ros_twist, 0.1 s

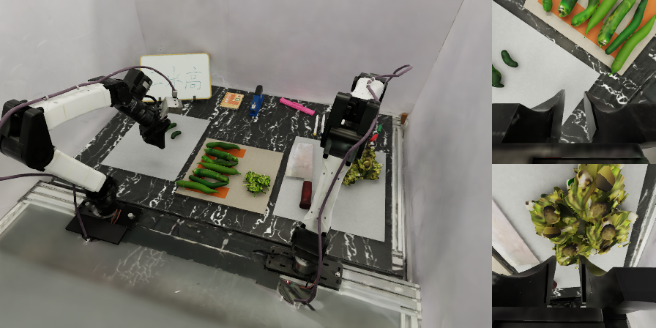R 397 -377 98, 19 -4 -98, -17 -99 1, 36. L 227 210 130, 32 -47 -82, -82 -57 0, 28. Camera -427 -285 829, 66 21 -72, 30 -95 -1

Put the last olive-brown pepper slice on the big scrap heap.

right_twist: {linear: {x: -0.204, y: 0.037, z: 0.070}, angular: {x: -0.12, y: -0.85, z: -0.05}}
right_gripper: {position: 0.035}
left_twist: {linear: {x: 0.000, y: 0.000, z: 0.000}, angular: {x: 0.00, y: 0.00, z: 0.00}}
left_gripper: {position: 0.028}
